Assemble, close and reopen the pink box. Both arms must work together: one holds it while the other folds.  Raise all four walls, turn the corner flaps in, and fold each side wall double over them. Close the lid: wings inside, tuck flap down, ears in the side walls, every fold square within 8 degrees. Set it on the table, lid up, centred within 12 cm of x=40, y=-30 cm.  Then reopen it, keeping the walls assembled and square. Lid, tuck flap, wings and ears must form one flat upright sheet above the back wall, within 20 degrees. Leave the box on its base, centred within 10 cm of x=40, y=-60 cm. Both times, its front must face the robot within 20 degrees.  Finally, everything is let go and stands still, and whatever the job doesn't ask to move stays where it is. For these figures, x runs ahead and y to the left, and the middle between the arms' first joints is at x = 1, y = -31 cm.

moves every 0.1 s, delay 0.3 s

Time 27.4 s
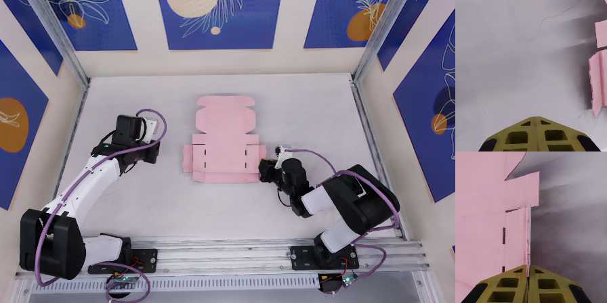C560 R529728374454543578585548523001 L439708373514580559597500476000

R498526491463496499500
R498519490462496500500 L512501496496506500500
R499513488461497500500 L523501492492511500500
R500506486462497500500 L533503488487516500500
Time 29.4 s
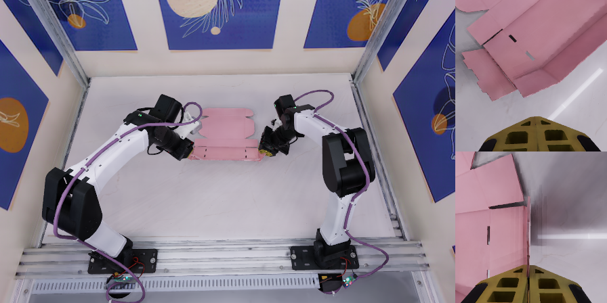C560 R529731379455589503585544472001 L468706367534591521576486436000

R497505501526500500500 L519516513
R497503503520500500500 L521515515
R497501504516500500500 L527515522
R498500504513500500500 L528511527505497498500
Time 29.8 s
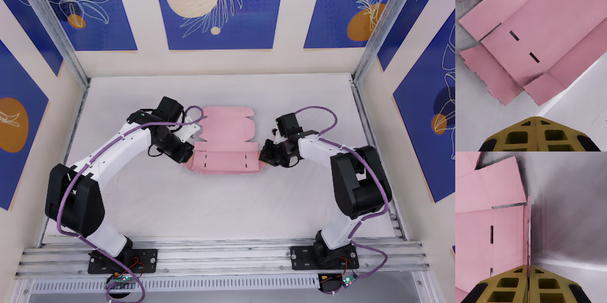C560 R529734375454585525585550485001 L468710364533593514575483436000

R498499502511501500500 L527509529506497497500
R499499502509501500500 L524509527505497498500
R499498502508500500500 L520507524505496498500
R499498502506500500500 L519505523506496498500
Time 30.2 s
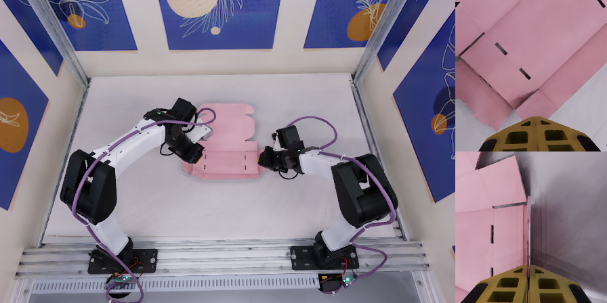C560 R529736374454580538585552494001 L475717367532594509573481435000

R499498501506500500500 L516504520505496499500
R500497501505500500500 L514503518505497499500
R500497500504500500500 L512503518505497499500
R500497500504500499500 L511503516505497499500
